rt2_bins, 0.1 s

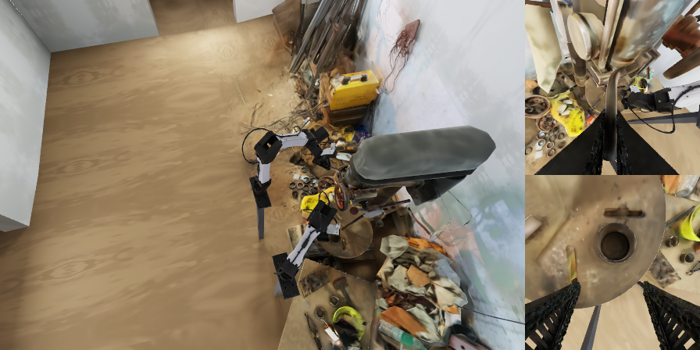R 332 -59 54, 35 -18 -92, -43 -90 1, 88. L 375 199 404, 45 -68 -58, -68 -68 27, 13. Camera -166 -408 1599, 13 48 -87, 96 -27 0

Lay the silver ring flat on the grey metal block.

0 133 125 128 126 122 128 19 128 128 128 128 127 128 237
